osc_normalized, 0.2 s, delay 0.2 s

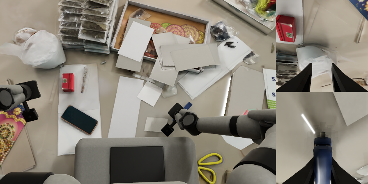R 311 -216 30, 22 -20 -95, 70 71 1, 20. L 384 424 187, 42 12 -90, -26 96 1, 30. Camera 106 49 999, 31 -6 -95, -2 -100 6

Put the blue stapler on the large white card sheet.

[0.099, 0.205, 0.159, 0.004, 0.001, 0.169, 1.00, 0.000, 0.000, 0.000, 0.000, 0.000, 0.000, 0.32]
